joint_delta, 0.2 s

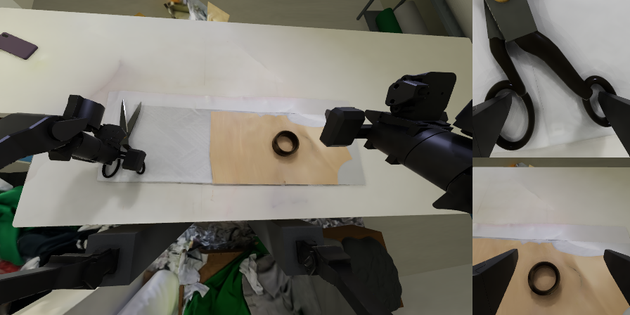R joints 1 69 73 -45 -1 0, 347 -302 273, 75 3 -66, 3 -100 -2, 86. L joints -4 104 64 -53 0 8, 301 290 18, -3 -1 -100, -20 -98 1, 85. Camera 193 -45 539, 23 -7 -97, -2 -100 7

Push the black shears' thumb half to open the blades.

L497501503497501486501
